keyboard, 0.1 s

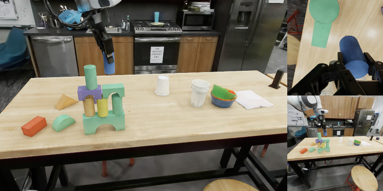R -117 218 640, 20 97 13, -47 -2 88, 38. Camera 487, 1 50 87, 100 -3 0

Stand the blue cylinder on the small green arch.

> d2 s7 x38
